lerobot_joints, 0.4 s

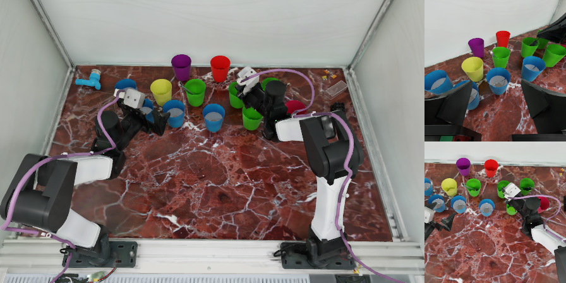R joints 18 116 61 50 -19 -22, 520 -92 143, 79 60 -9, -59 73 -35, 3. L joints -12 87 29 56 17 0, 402 170 174, 87 -49 -3, -49 -87 1, 90. Camera -170 -6 923, 52 0 -86, 1 -100 1
{"right_j1.pos": 18.0, "right_j2.pos": 116.2, "right_j3.pos": 60.8, "right_j4.pos": 50.4, "right_j5.pos": -19.4, "right_j6.pos": -21.9, "right_grip.pos": 3, "left_j1.pos": -12.2, "left_j2.pos": 87.0, "left_j3.pos": 28.9, "left_j4.pos": 56.1, "left_j5.pos": 17.5, "left_j6.pos": 0.4, "left_grip.pos": 100}

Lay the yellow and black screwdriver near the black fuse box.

{"right_j1.pos": 17.9, "right_j2.pos": 105.4, "right_j3.pos": 57.5, "right_j4.pos": 50.9, "right_j5.pos": -19.5, "right_j6.pos": -21.9, "right_grip.pos": 0, "left_j1.pos": -12.2, "left_j2.pos": 87.0, "left_j3.pos": 28.9, "left_j4.pos": 56.1, "left_j5.pos": 17.5, "left_j6.pos": 0.4, "left_grip.pos": 100}
